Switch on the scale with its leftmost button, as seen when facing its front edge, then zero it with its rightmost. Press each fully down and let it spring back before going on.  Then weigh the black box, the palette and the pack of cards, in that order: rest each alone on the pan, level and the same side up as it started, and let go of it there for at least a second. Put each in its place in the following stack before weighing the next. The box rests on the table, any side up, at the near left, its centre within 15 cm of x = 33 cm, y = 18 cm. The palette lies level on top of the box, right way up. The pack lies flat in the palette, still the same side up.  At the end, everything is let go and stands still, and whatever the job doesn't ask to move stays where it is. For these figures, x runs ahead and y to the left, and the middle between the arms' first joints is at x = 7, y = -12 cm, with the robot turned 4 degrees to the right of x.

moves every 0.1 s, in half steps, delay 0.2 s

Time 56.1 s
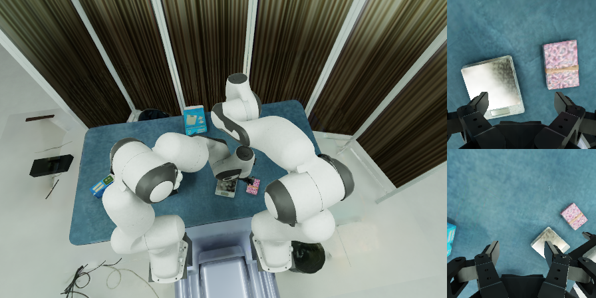C560 R511736411501600500551500414059e550640302 L519786367499600505592503460085e442647322

R503508498 L567520511494482499500
R502510499 L538510516496488501500
R500506500 L523506513497492500500
R498504504 L517508509497492500500
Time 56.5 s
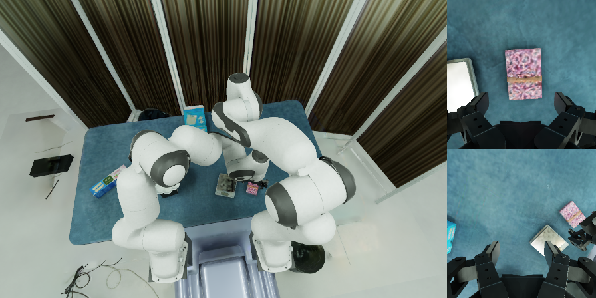C560 R512735410500600500551500414059e550640301 L533792364500600501595501468085e448655334

R497502505 L517508505496492498500
R497500505 L518508504496494498500
R497500505 L517508502496496498500
R497500505 L516508500
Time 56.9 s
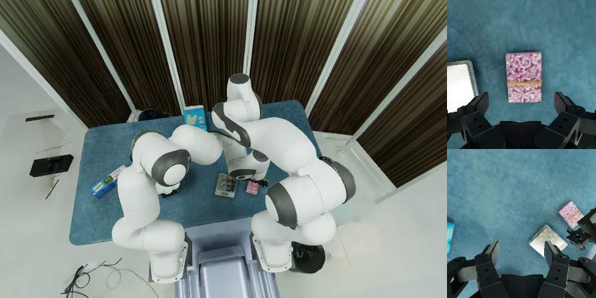C560 R512736410500600499551499414059e550640301 L533791366500600502595501469085e449655335

R497500505 L512508499
R498500504 L506504498
hold
hold
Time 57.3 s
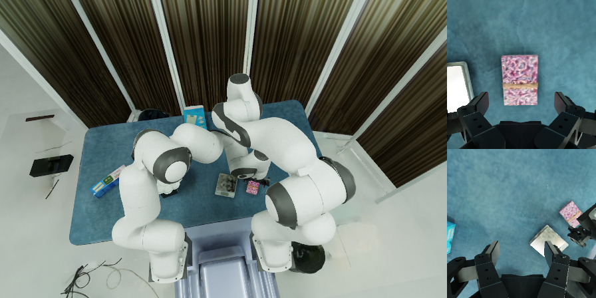C560 R512735410499600500551500414059e550640301 L535793366500600500596500471085e449657337

L497494500
L497494500
L497494500
L496494501
L496494501
L496494501
L496494501
L495512509501498502500
L492530516
L492532516
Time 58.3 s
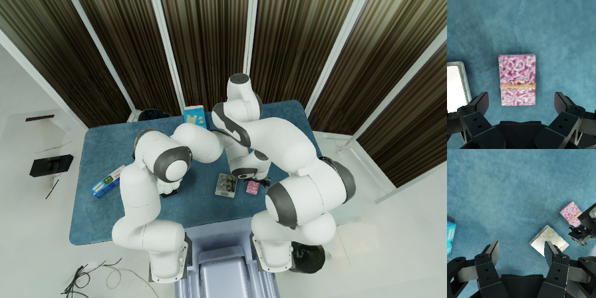C560 R512735410499600500551500414059e550640301 L536793366501600499596499471085e449658338

L497542512
L505548506
L512550503496496498500
L516550500495496497500
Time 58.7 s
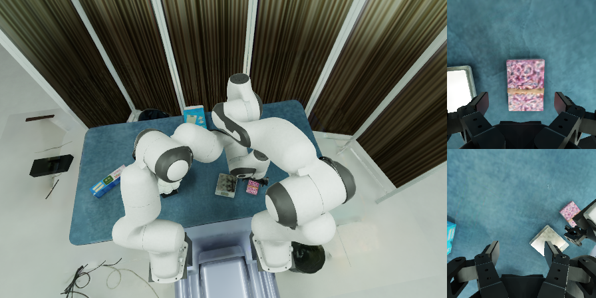C560 R512735410499600500551500414059e550640301 L533795368498600502596502471085e450658338

L518548501495496494500
L518542501495498494500
L517540502495498494500
L516540500495498494500
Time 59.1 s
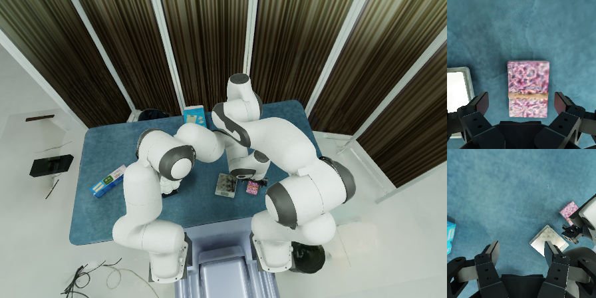C560 R512736410499600500551500414059e550640301 L533799369497600502596503472085e451660340

L516540500495498494500
L517534499495498494500
L517530499495498494500
L517524499497498492500
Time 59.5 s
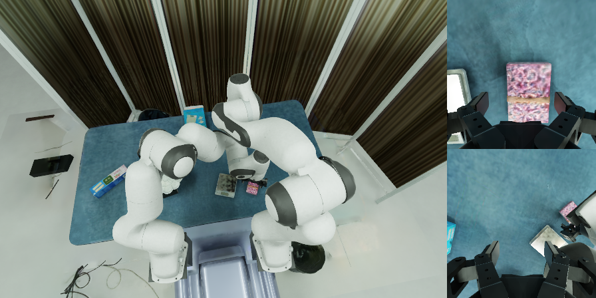C560 R512736410499600500551500414059e550640301 L533802369497600501596503472085e452662342

L516522500498498494500
L514522499498498494500
L513520497496498495500
L512520499496500495500
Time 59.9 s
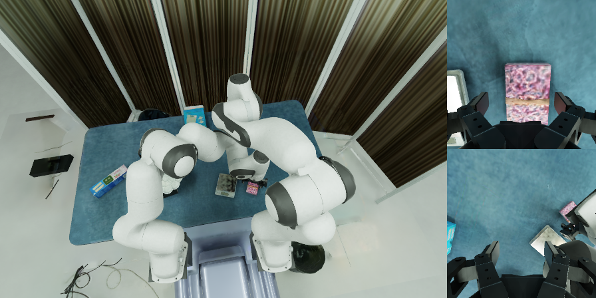C560 R512736410499600500551500414059e550640301 L533803369498600501596503473085e452663343

L509516498
L506510501
L503502500
L501496502
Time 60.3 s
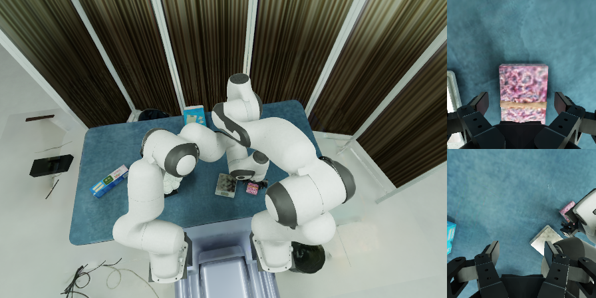C560 R512736410499600500551500414059e550640301 L535805369499600500596500473085e453664344

L500492503
L498492501
L497494500
L496494498
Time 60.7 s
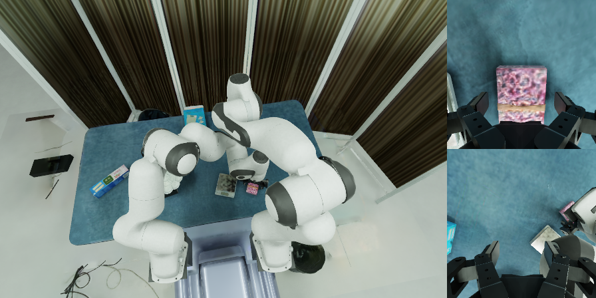C560 R512736410499600500551500414059e550640301 L535806369500600499596500473085e453665345

L496494498
L496494498
L494494499
L494494499
L494496499501500502460
L494496499500500500460
L493498498500500500460
L495500497500500500460
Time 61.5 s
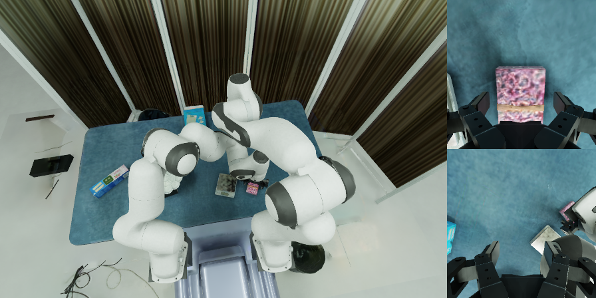C560 R512736410499600500551500414059e550640301 L536805369500600500596500473075e453665345

L495500497498500501460
L496502498498500501460
L497480500500500500460
L497460500
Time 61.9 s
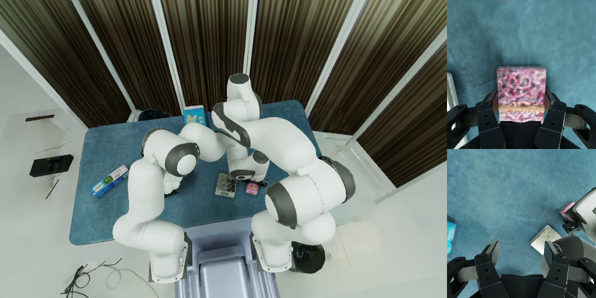C560 R512736410499600500551500414059e550640301 L535805369500600500596500473056e453665345

L476432501
L452412504
L403424510
L363444514
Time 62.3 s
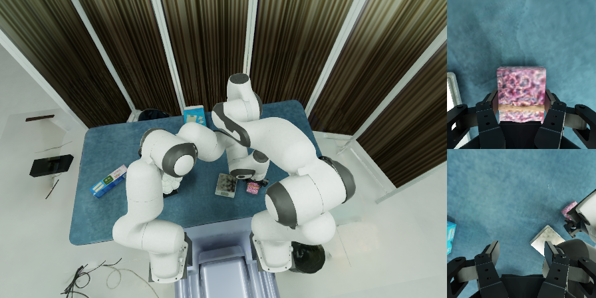C560 R512736410499600500551500414059e550640301 L535801369501600500596499472056e451662343

L336470512
L332484510
L357502506e467456429
L384514505e482472451
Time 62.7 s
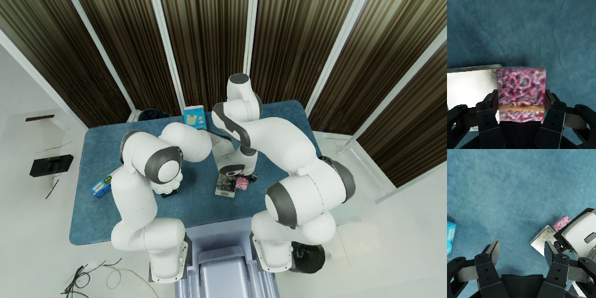C560 R512736410499600500551500414059e550640301 L517793372499600500596501471056e442653334

L432526501
L473534498
L500530500
L514528502
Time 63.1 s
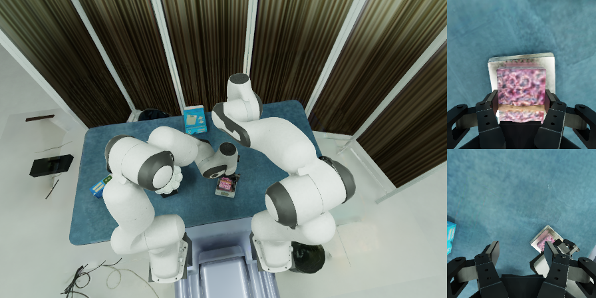C560 R512736410499600500551500414059e550640301 L498796373498600500596502472056e437649327

L521522501
L523518500498496494490
L522514503496496495490
L521512504496496495490
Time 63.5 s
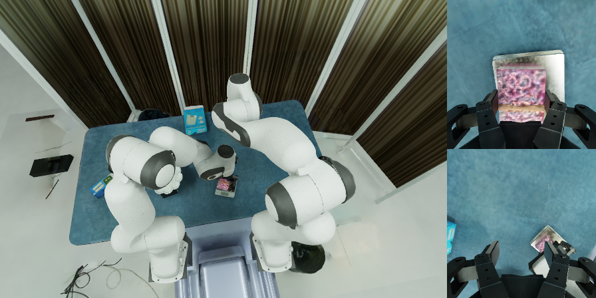C560 R512736410499600500551500414059e550640301 L496798373498600501596503471056e438649328

L521512504498496494490
L521512504498496494490
L519512505496496495490
L517510505
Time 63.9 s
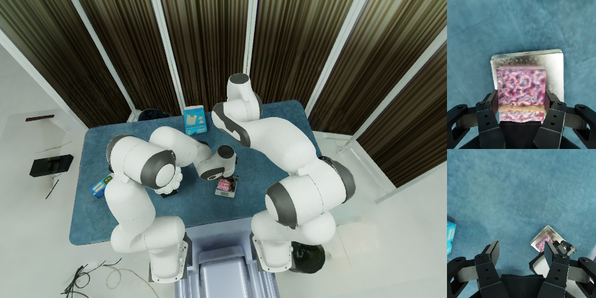C560 R512736410499600500551500414059e550640301 L497799372498600501596502472056e438649329

L512506506
L505502503
hold
L496496501
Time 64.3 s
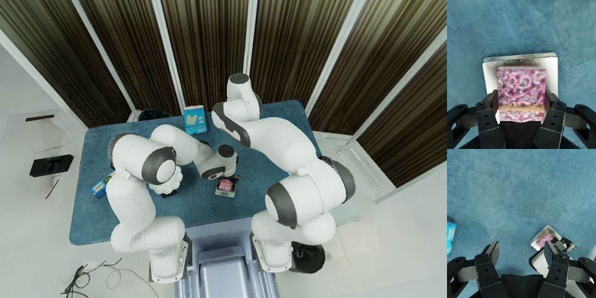C560 R512736410499600500551500414059e550640301 L499800373501600499596499473056e438651332

L494496499
L494496499
L494496499
L494496499
L494496499
L494496499
L494496499
L496496501
L497496500501500502529
L497496500501500502529
L498496501501500502529
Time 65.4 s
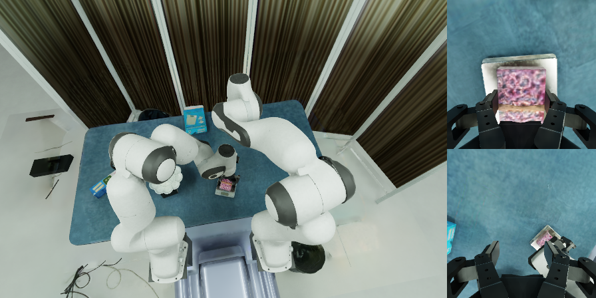C560 R512736410499600500551500414059e550640301 L500800373501600499596499473056e438651332

L500498500503500500521
L500498500503500500509
hold
hold
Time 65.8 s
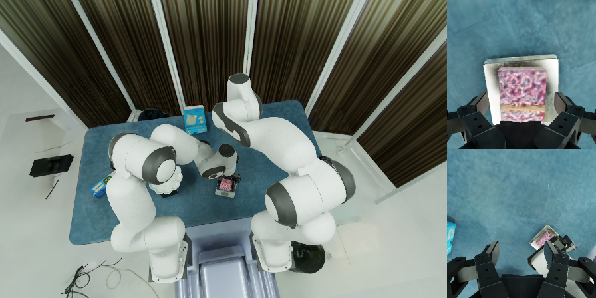C560 R512736410499600500551500414059e550640301 L499800373500600499596500473085e438651332

L498502497
L498504497
L496502498
L497502500
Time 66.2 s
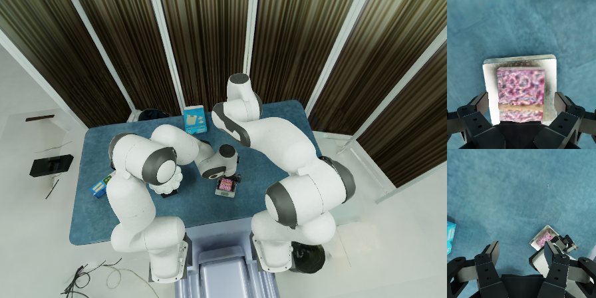C560 R512736410499600500551500414059e550640301 L500800373500600500596500473085e438651331

hold
hold
hold
L503500500
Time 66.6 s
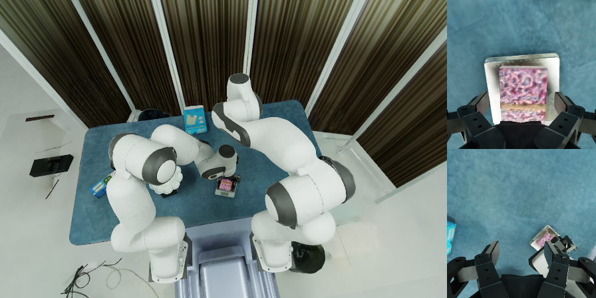C560 R512736410499600500551500414059e550640301 L499800373499600500596501473085e438651331

L503500500
hold
hold
hold
L500500500500500500460
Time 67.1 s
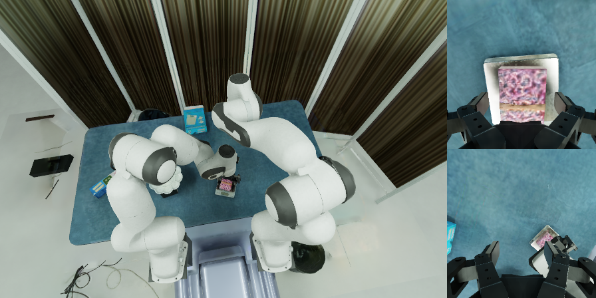C560 R512736410499600500551500414059e550640301 L499800373500600500596500473085e438651331

L500500500500502500460
L500500500500500500460
L500502500500500500460
L500502500498500501460
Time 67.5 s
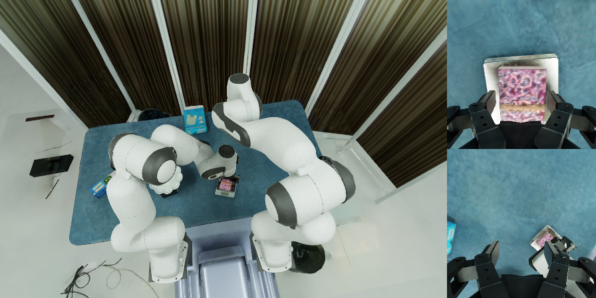C560 R512736410499600500551500414059e550640301 L499800373500600500596500473061e438651331

L502500499499500498460
L500478500499500498460
L497456500
L464428500
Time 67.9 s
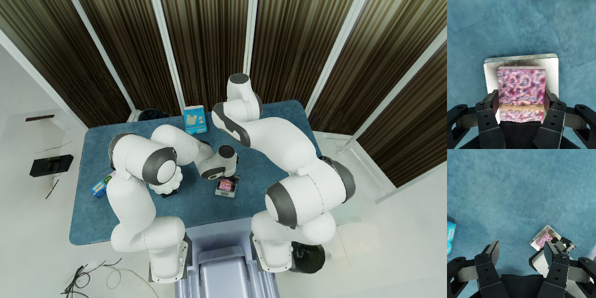C560 R512736410499600500551500414059e550640301 L499800373500600500596500473056e438650331

L425404498
L374398498501502507490
L334400496504502512490e589456228
L310402492506502513490e588478227
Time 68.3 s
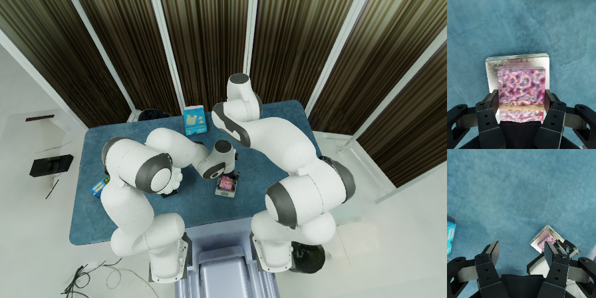C560 R512736410499600500551500414059e550640301 L499791373506600497596494474056e437647321

L309394490509502511490e570498241
L319394490511502507490
L336406486507502502490
L346438479
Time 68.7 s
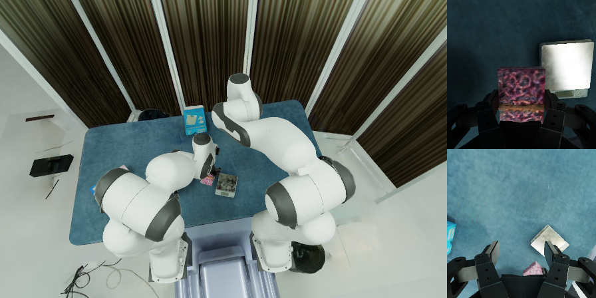C560 R512736410499600500551500414059e550640301 L472779374500600498597499474056e446642292

L347466478496504495490
L347490478495504494490
L343502482493504495490
L354518483493504498490
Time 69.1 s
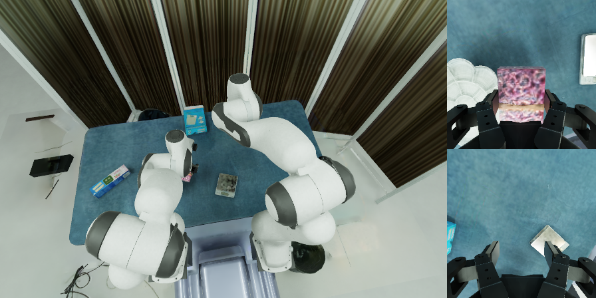C560 R512736410499600500551500414059e550640301 L446768374498600503597503474056e448644272

L369528486493504498490
L417542492496504498490
L456558496496504498490
L487558500495506497490
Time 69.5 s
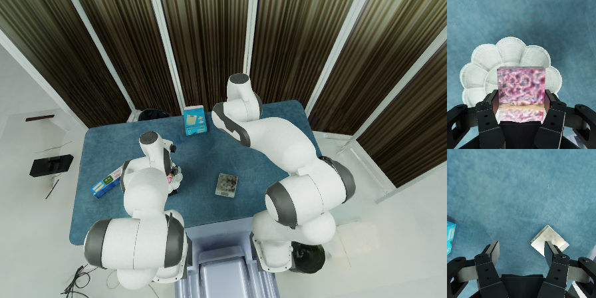C560 R512736410499600500551500414059e550640301 L424769372499600502597502475056e448644273

L501554502492506496490
L505540503492506496490
L504526505495506497490
L504518505495504497490
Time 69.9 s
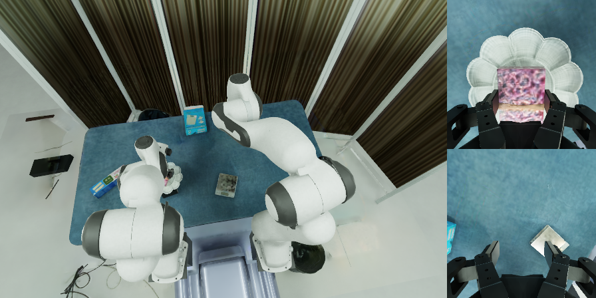C560 R512736410499600500551500414059e550640301 L420775371498600502597502475056e446643278

L502512506496504498490
L504512505496504498490
L504512505496504498490
L502512506495504497490
L502508506496504498490
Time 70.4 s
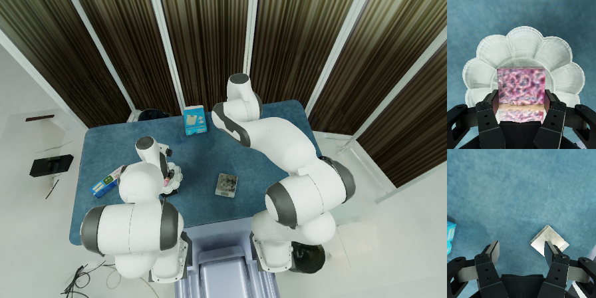C560 R512736410499600500551500414059e550640301 L420776371499600502597502475056e445642281

L501506507
L502502506
hold
hold
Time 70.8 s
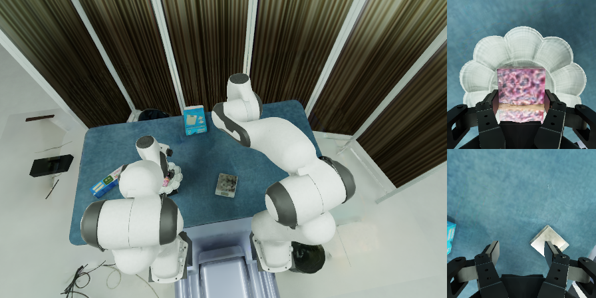C560 R512736410499600500551500414059e550640301 L420778371500600500596500473056e444642284

L498496497
L499498496
L499498496
L499498496
L499498496
L499498496
L499498496
L499498496500500500521
L499498496500500500521
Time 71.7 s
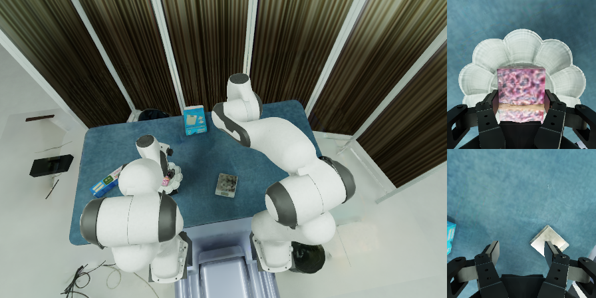C560 R512736410499600500551500414059e550640301 L420778372500600499596500472056e444641285

L499498496500500500521
L499498496500500500514
L499498496
L499498496
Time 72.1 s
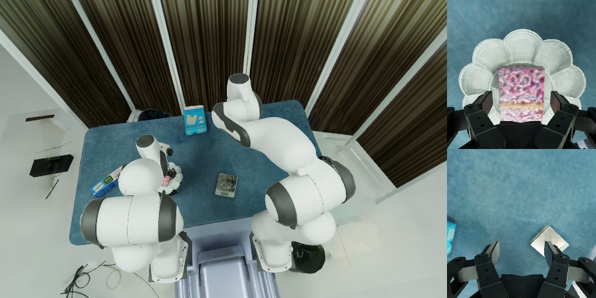C560 R512736410499600500551500414059e550640301 L420778372500600499596500472076e444641285

L499498496
hold
hold
hold
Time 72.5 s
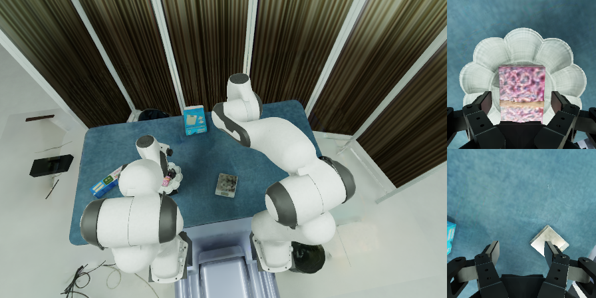C560 R512736410499600500551500414059e550640301 L420778372500600500596500473077e444641284

hold
hold
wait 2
L503480500
L503458500
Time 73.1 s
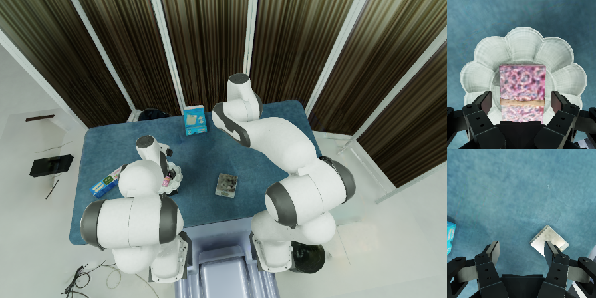C560 R512736410499600500551500414059e550640301 L420778371499600500596500472077e444642283

L500422497
L498392494
L493384485
L489386476505500503500
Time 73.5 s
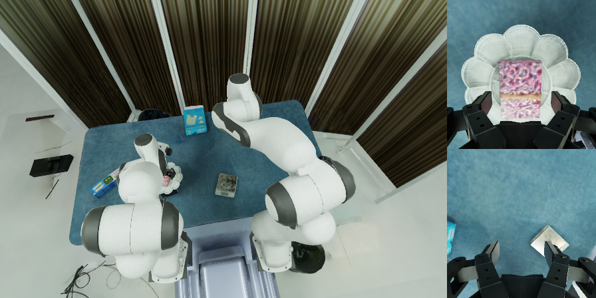C560 R512736410499600500551500414059e550640301 L420773370501600498596498472077e446643278

L487410474505500503500
L487432474
L490462485
L494484492
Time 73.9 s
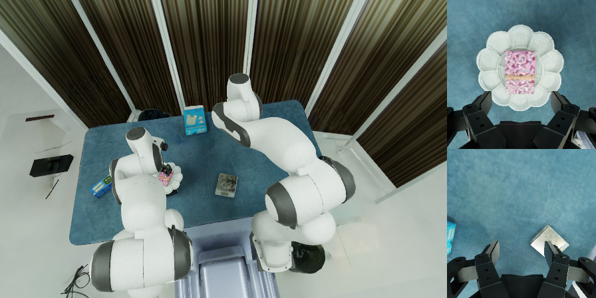C560 R512736410499600500551500414059e550640301 L420757367501600499596498473077e452649263

L493500498
L494506499
L494506499
L496506501
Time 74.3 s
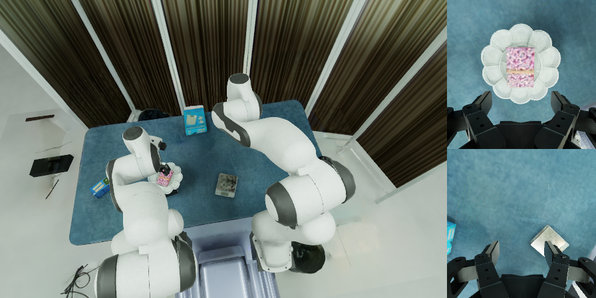C560 R512736410499600500551500414059e550640301 L419753365501600501596499473077e455652257

L496504501
L497504502
L498504504
L498504504
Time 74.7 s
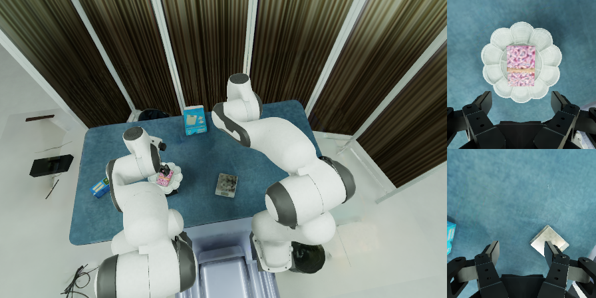C560 R512736410499600500551500414059e550640301 L419753365500600500596500472077e455652257

L498504504
L499504506
L499502506
L499502506
L499500506
L499498506
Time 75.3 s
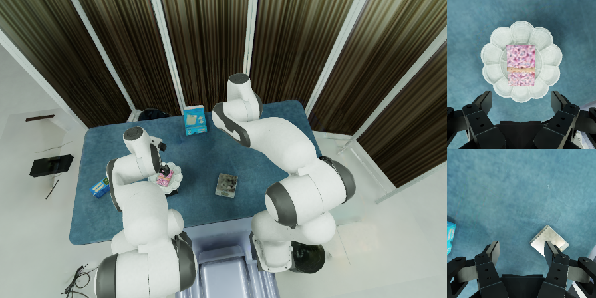C560 R512736410499600500551500414059e550640301 L419754365500600499596500472077e455651258

L500498503
L500496503
L500496503
hold
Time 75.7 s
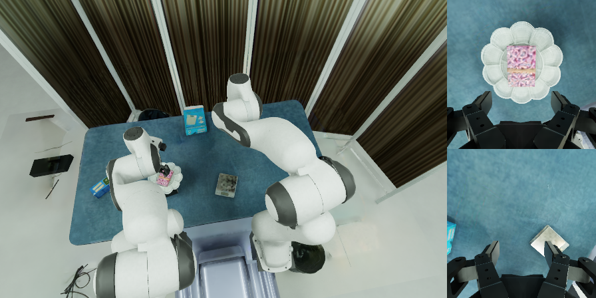C560 R512736410499600500551500414059e550640301 L419754365500600500596500472077e454651258

hold
hold
hold
hold
hold
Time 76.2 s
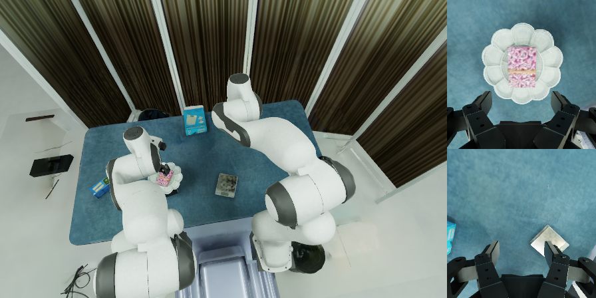C560 R512736410499600500551500414059e550640301 L419754366500600500596500472077e454651258

hold
hold
hold
hold
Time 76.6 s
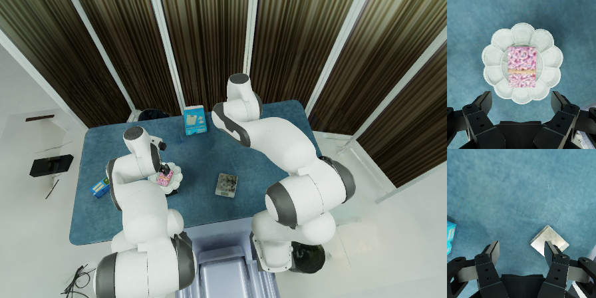C560 R512736410499600500551500414059e550640301 L419754366500600500596500472077e454651258

done
